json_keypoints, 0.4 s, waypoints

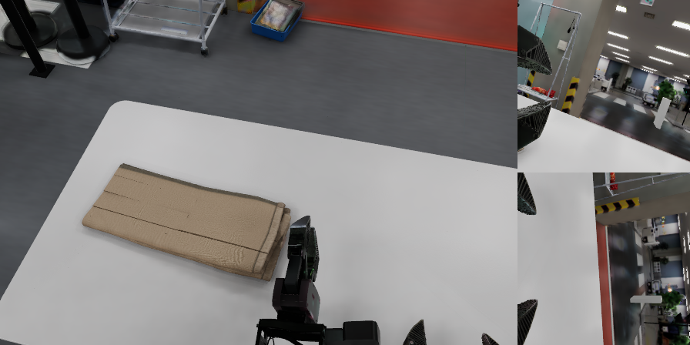R 418 -192 110, 96 8 -28, 6 -100 -7, 93. L 514 60 131, 100 7 -6, -4 -33 -94, 35. Camera 134 49 831, 55 15 -82, 26 -97 0
{"right": {"points": [303.4, -201.5, 144.3, 414.9, -136.0, 114.5, 421.5, -248.5, 106.2]}, "left": {"points": [394.1, 51.8, 138.4, 512.6, 51.1, 104.9, 514.6, 69.3, 156.9]}}

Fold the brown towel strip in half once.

{"done": true}
